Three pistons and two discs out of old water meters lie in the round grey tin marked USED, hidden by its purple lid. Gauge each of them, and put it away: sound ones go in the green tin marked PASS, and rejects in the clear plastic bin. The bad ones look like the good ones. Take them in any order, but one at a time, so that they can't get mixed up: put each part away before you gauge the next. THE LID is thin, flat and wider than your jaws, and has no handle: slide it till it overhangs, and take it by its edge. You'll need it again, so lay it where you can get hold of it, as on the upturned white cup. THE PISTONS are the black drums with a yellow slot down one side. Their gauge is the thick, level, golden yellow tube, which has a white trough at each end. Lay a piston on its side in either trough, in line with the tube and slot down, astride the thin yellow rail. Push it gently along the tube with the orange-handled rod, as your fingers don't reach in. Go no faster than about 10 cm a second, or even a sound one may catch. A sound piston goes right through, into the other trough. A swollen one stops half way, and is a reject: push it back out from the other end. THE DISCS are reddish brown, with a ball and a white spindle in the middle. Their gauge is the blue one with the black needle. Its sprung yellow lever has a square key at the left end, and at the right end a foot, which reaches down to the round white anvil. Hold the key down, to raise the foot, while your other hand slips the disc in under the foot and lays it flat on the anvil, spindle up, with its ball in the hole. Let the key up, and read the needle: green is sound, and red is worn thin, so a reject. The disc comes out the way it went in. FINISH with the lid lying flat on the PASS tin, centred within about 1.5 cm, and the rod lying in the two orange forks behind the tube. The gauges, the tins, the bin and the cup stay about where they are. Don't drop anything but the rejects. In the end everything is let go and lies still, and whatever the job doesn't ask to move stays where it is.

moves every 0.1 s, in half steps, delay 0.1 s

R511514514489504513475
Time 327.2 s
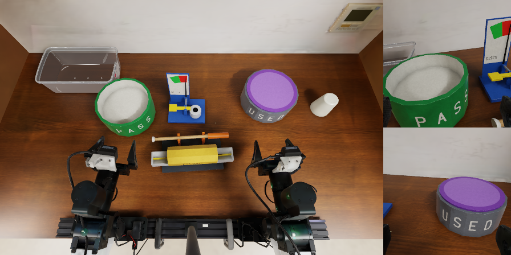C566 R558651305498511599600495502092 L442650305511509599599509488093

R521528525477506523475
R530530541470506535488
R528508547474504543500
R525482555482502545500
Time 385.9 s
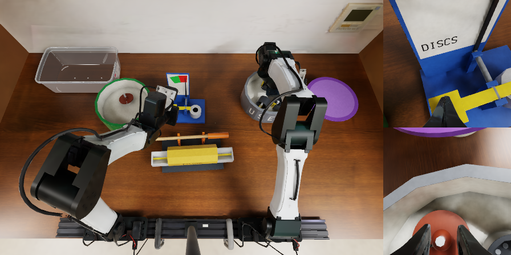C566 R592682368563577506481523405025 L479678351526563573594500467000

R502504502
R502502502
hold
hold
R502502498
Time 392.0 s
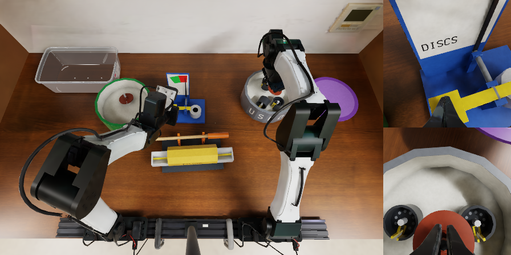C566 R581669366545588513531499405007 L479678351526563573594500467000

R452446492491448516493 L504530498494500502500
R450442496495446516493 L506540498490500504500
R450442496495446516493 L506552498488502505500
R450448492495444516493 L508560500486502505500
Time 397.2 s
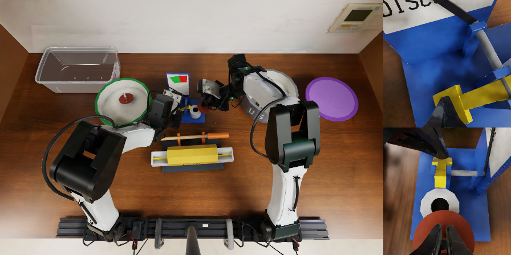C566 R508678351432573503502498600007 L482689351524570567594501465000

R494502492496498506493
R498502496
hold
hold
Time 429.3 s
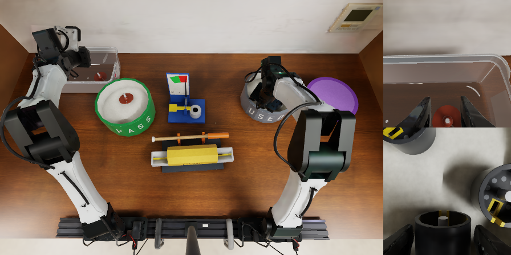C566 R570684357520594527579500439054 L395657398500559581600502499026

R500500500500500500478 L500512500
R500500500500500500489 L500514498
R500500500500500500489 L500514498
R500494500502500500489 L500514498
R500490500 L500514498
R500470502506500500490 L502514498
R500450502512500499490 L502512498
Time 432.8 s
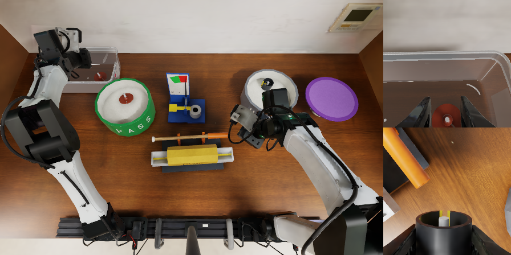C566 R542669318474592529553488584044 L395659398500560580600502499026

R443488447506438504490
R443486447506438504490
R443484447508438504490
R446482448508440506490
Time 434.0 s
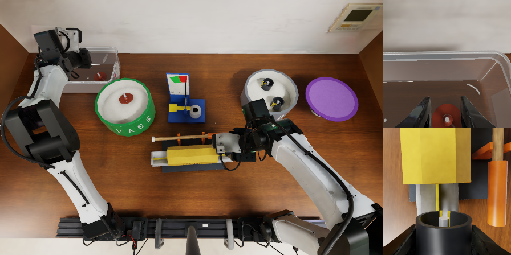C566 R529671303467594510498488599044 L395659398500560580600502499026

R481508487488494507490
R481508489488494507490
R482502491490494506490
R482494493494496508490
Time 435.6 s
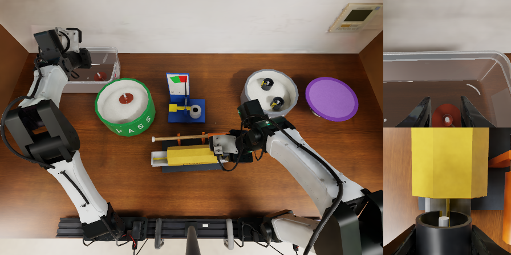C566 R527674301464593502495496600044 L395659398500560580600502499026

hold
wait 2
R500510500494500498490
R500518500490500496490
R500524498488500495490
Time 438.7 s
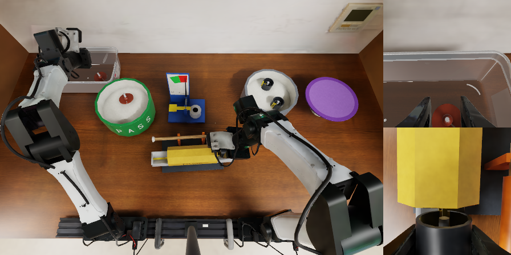C566 R525676303466594497493500600044 L395659398500560580600502499026

R509518488
R508516490
R508516490
R508514490496502496490
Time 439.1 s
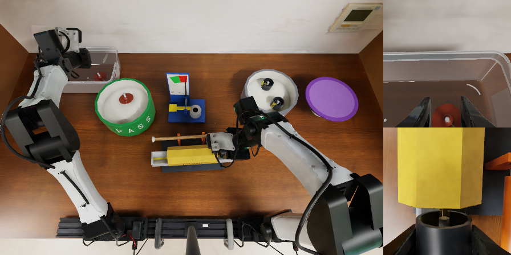C566 R525676303465594498493499600044 L395659398500560580600502499026

R508514490494502496490
R508514490494502496490
R508514492494502496490
R508514492494502496490
R508514490494502496490
R508514490494502496490
R508514490494502496490
R508502494496502496490
R506490496500502498490
R506482496
R506476492504502500490
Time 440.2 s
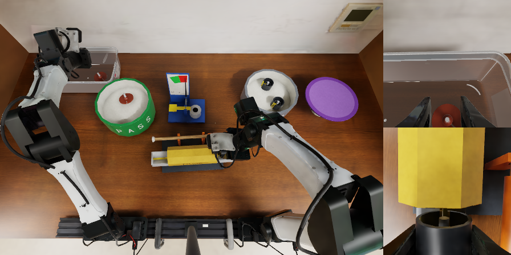C566 R526676303466594499493499600044 L395659398500560580600502499026

R504472492508502502490
R498470494510502504490
R496474496508502504490
R496480500504502504490
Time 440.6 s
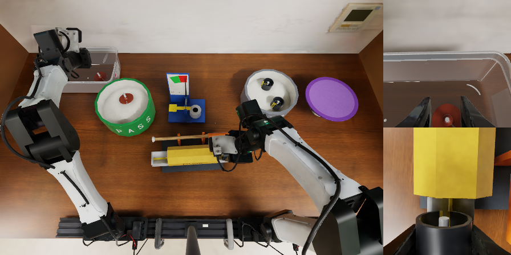C566 R527675301467594501494497600044 L395659398500560580600502499026

R494484502
R494484502
R494484502
R494484502
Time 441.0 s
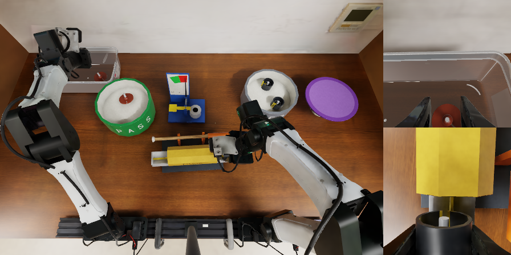C566 R527674300467594501494497600044 L395659398500560580600502499026

R492486504
R492488506
R492490504
R492490506
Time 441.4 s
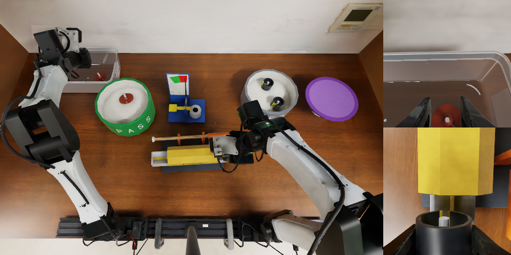C566 R527674300466594502495496600044 L395659398500560580600502499026

R494490506
R494492506
R496492506
R498494506
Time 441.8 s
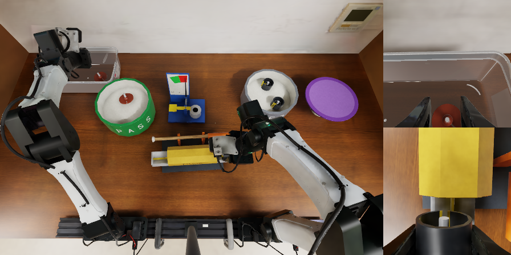C566 R527673300466594502495496600044 L395659398500560580600502499026

R498496504
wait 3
R500508500496498498490
R500516500492500498490
R500524500490500496490
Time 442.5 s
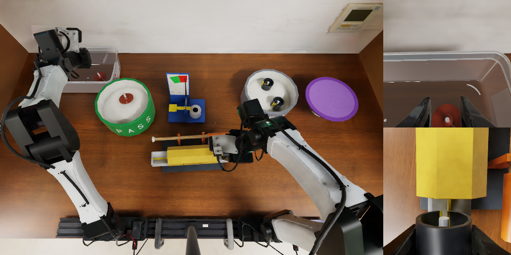C566 R526672301465594503495495600044 L395659398500560580600502499026

R502532498486500495490
R502532496486500495490
R502528498488500495490
R502522498490500496490
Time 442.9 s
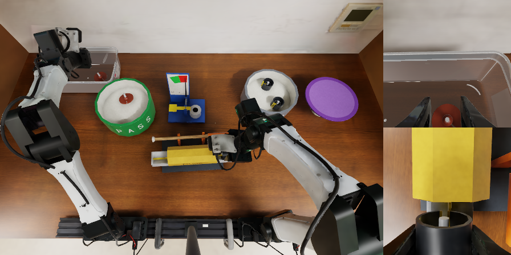C566 R526675301466594499495500600044 L395659398500560580600502499026

R502516498492500496490
R502514502494500498490
R502514506494500498490
R502516506494500498490
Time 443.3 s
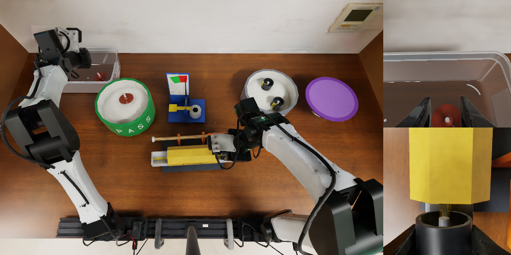C566 R526675301466594497495501600044 L395659398500560580600502499026

R502514508494500498490
R504514508
R504514510
R504516508494500498490
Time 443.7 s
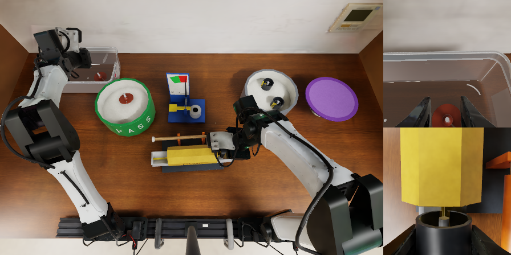C566 R526675303466594497495501600044 L395659398500560580600502499026

R504516508494498498490
R504516508494498498490
R506514508
R506516502
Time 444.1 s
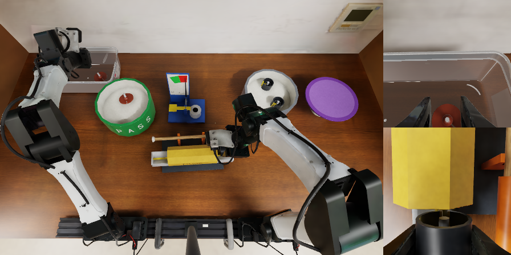C566 R525675305466594497495502600044 L395659398500560580600502499026

R508516496
R510518490
R509520484496500498490
R509522482498500498490
R511524475
R509520482
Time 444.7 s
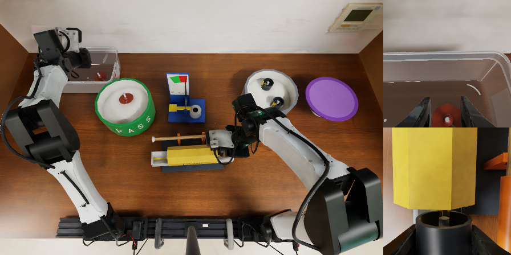C566 R525676304467594496494502600044 L395659398500560580600502499026

R509516486
R509516488
R509518488
R509518488
R509518488
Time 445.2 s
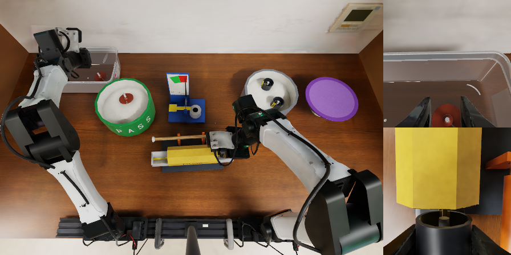C566 R525676303467594496494502600044 L395659398500560580600502499026

R509514488
R507514488
R505514488
R505514488
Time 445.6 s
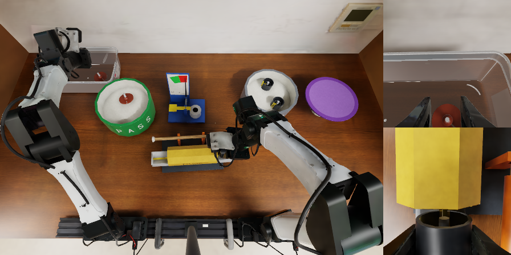C566 R525677303466594498494500600044 L395659398500560580600502499026

R506514490
R506514490
R506514490
R506514490
R506514492
R506514492
R506514492
R504514492
R506514492
R506514492
R504500494500500498490
R504486498502500500490
R504480492504500500490
R504474490
R502472492510500502490
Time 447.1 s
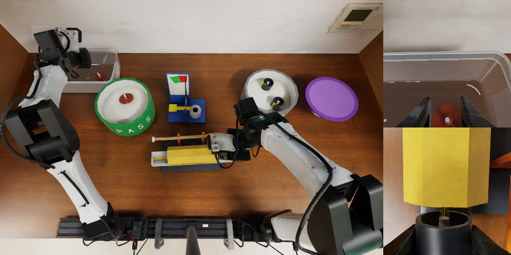C566 R526676301466594497494501600044 L395659398500560580600502499026

R500472496512500503490
R498472502512500503490
R496474508510500502490
R497478512510500502490
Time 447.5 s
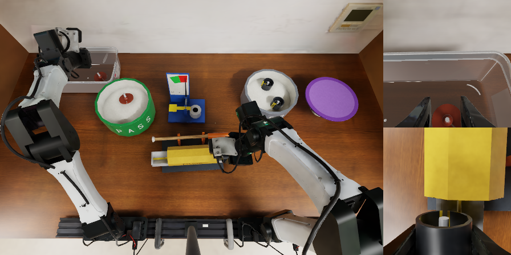C566 R527675298466594498494500600044 L395659398500560580600502499026

R497480512510500502490
R497480512508500502490
R497480512508500502490
R497482514508500502490
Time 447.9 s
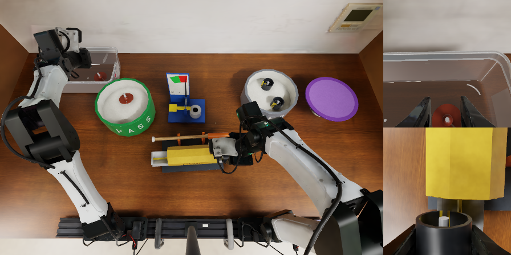C566 R527675298466594498494500600044 L395659398500560580600502499026

R497484514508500502490
R497486514
R497488512
R496492508
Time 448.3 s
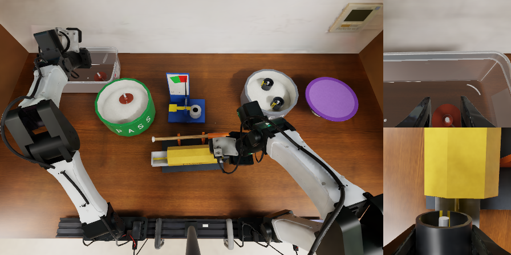C566 R527673299466594501494497600044 L395659398500560580600502499026

R498496506
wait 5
R500508500496500498490
R500516500492500498490
R500524498490500496490
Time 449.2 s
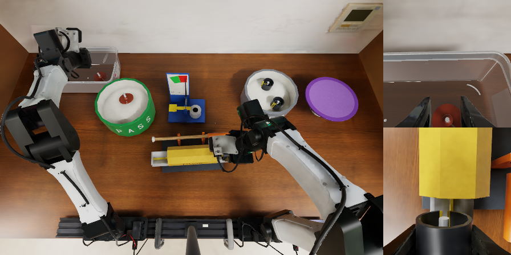C566 R527672300465594502494496600044 L395659398500560580600502499026

R502532496486500497490
R502530494486500497490
R502528496488500497490
R500520500492500496490
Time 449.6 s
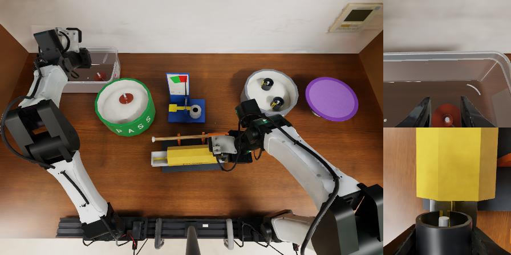C566 R527675300466594498494500600044 L395659398500560580600502499026

R500516500494500498490
R500512502
R500512504
R500514506494500498490
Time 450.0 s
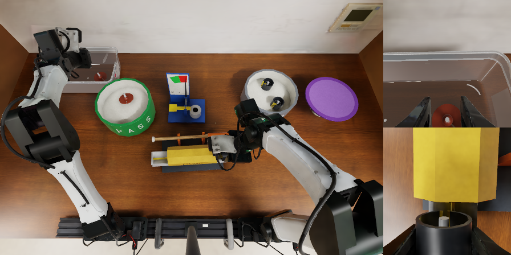C566 R527676300467594497494501600044 L395659398500560580600502499026

R500514508494500498490
R500514508494500498490
R502512508
R502514508
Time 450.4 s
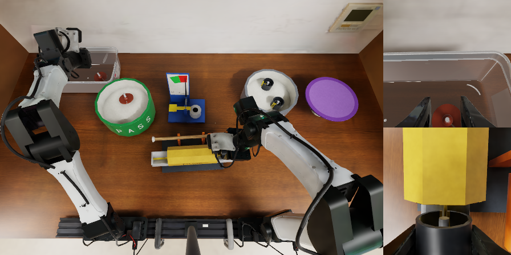C566 R526676302467594497494501600044 L395659398500560580600502499026

R502514508
R502514508
R502514508
R504514506
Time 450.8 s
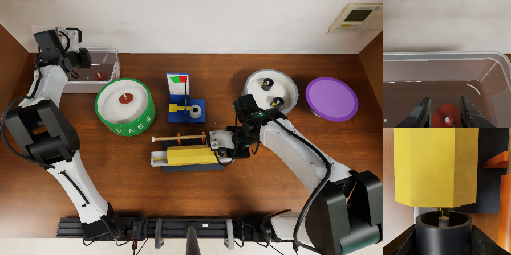C566 R525676304467594497494501600044 L395659398500560580600502499026

R504514504
R506516500
R506516496494500498490
R507518488
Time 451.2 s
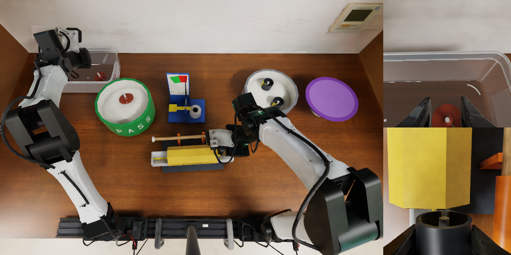C566 R525676305467594497494501600044 L395659398500560580600502499026

R507520484496500500490
R507520480
R509522474498500500490
R507518480
R505514482
R505516484
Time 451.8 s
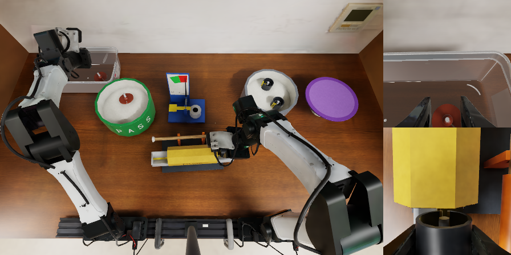C566 R526677304467594498494500600044 L395659398500560580600502499026

R507516484
R507516486
R505514486
R505514486
R505514486494500498490
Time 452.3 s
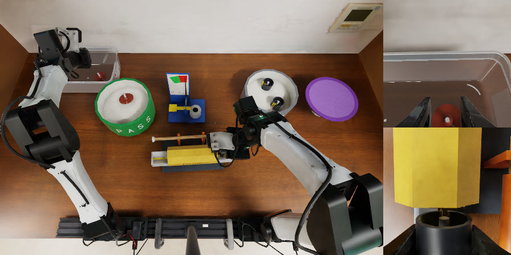C566 R526677304466594499494499600044 L395659398500560580600502499026

R505514486492500498490
R505514486492500498490
R504514490494500498490
R504514490494500498490
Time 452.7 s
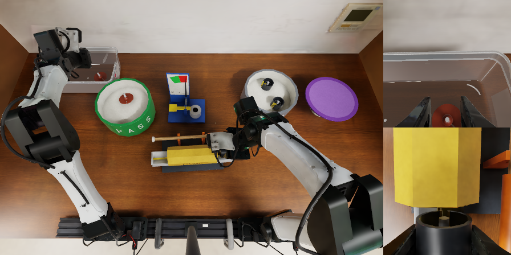C566 R526677304466594499495499600044 L395659398500560580600502499026

R504514490494500498490
R504514490494500498490
R504514490494498496490
R503514488494498496490
R504514490494498496490
R504514490494500496490
R504514490494500496490
R504514492494500496490
R504502496496500498490
R502492500500500498490
R502484498
R504478498502500500490
R504476494
R500474498510500502490
